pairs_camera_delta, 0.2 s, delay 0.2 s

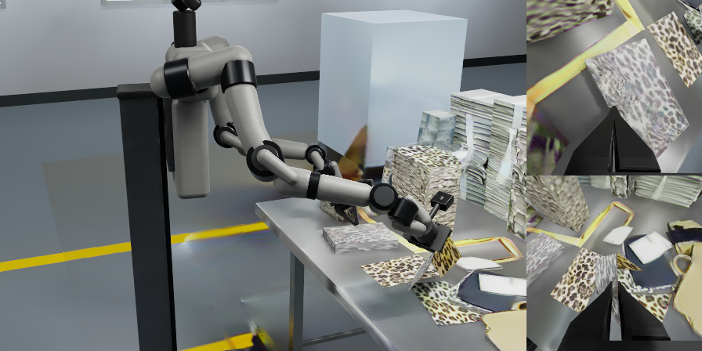R 436 176 1548, 49 44 75, 72 28 -63, 8. L 286 145 1922, 47 88 -7, -28 7 -96, 0. Base. Camera 834, 0 -94 -34

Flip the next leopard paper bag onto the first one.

R: position x=-1 y=+3 z=+6 rotation rx=+0.5 ry=-2.4 rz=-3.0 grip=-8 | L: position x=+0 y=+0 z=+0 | base forward=+0 left=+0 turn_left=+0.0
